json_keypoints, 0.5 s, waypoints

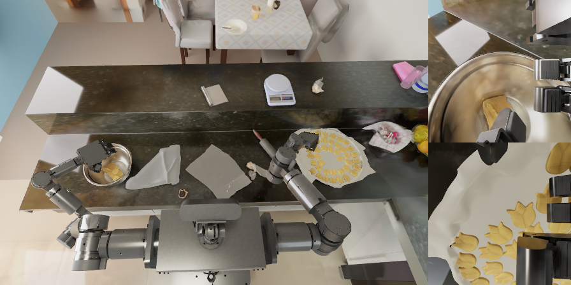R 543 -586 41, -32 -6 -95, -26 97 3, 60, tips -59 -58 142, -76 -128 142, -50 -143 139, -6 -90 63. L 443 548 195, 9 36 -93, 92 -39 -6, 23, tips -57 91 119, -57 117 115, -35 143 124, -11 105 33. Camera -102 6 1257, 50 -3 -86, -4 -100 2
{"right": {"points": [580.7, -578.9, 154.5, 553.3, -624.1, 39.6, 532.5, -547.0, 42.0], "thumb": [-58.8, -57.6, 142.0], "index": [-76.0, -128.1, 142.1], "middle": [-50.3, -143.3, 139.0], "ring": [-5.7, -89.7, 62.8]}, "left": {"points": [431.6, 504.6, 306.2, 462.6, 540.1, 193.8, 423.3, 556.5, 196.2], "thumb": [-56.9, 91.5, 119.3], "index": [-57.4, 116.9, 114.7], "middle": [-34.5, 142.7, 123.7], "ring": [-10.9, 104.8, 32.6]}}

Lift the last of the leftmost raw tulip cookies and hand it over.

{"right": {"points": [582.5, -574.1, 144.7, 553.2, -619.0, 29.9, 535.3, -539.7, 32.3], "thumb": [-58.9, -58.0, 141.9], "index": [-75.9, -128.0, 142.0], "middle": [-49.6, -142.0, 138.5], "ring": [-5.6, -90.0, 63.8]}, "left": {"points": [429.3, 503.7, 302.9, 461.6, 538.5, 190.4, 420.9, 555.8, 192.8], "thumb": [-56.9, 91.5, 119.2], "index": [-57.3, 116.6, 114.6], "middle": [-34.4, 142.4, 123.6], "ring": [-11.0, 104.9, 32.3]}}
